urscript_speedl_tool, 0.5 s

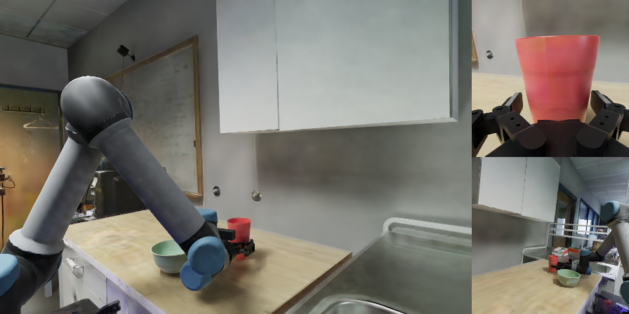R 3 325 926, 40 2 92, 92 0 -40, 85. Camera 386, 0 4 100, 100 2 0

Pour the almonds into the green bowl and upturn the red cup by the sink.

speedl(in_tool([-0.007, 0.000, 0.006, 0.01, 0.00, 0.00]), a=5)
rq_move(0)
